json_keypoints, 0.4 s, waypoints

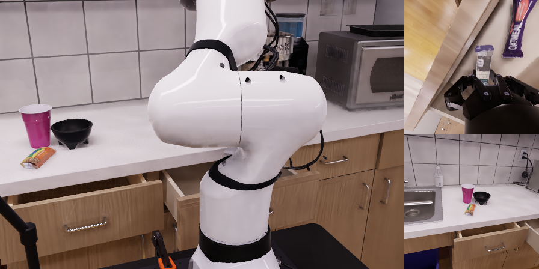R 462 -288 57, -1 -1 -100, 79 61 -1, 44. Camera -532 246 666, 88 -32 -35, -34 -94 0
{"arm": {"points": [462.9, -287.4, 176.6, 435.9, -307.9, 57.0, 487.1, -268.8, 56.1]}}

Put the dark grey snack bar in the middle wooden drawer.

{"arm": {"points": [471.6, -292.9, 157.7, 439.7, -317.9, 37.9, 503.5, -269.1, 37.6]}}
